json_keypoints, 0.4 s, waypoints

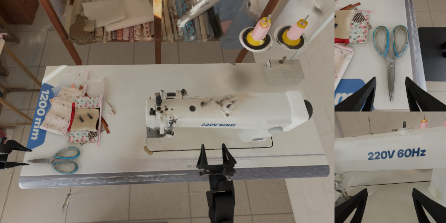R 590 -379 138, 100 4 1, 4 -99 -10, 70. L 575 273 77, 1 -67 -75, -100 -1 -1, 45. Base. Camera 425 -200 827, 40 -3 -92, -2 -100 3
{"right": {"points": [469.9, -383.7, 136.9, 588.0, -334.2, 142.1, 591.6, -423.7, 133.1]}, "left": {"points": [573.0, 352.8, 166.4, 542.2, 272.5, 76.6, 607.0, 273.4, 76.9]}, "base": [0.0, 0.0, 0.000]}

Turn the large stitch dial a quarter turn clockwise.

{"right": {"points": [470.6, -496.8, 146.0, 589.0, -450.2, 130.4, 592.0, -534.4, 163.1]}, "left": {"points": [573.1, 352.9, 166.2, 541.6, 272.5, 76.5, 608.0, 273.5, 76.8]}, "base": [0.0, -0.1, 0.000]}
